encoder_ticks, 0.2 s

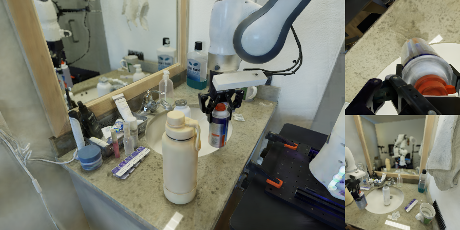R joints 9 -12 3 -163 -1 149 52, 345 73 139, -4 -2 -100, 64 76 -4, 62. Camera 112 617 495, 53 -68 -51, -79 -61 -1
2148,1909,2087,196,2034,3740,2640,62

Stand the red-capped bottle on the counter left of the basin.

2225,1841,2161,122,2091,3769,2741,23
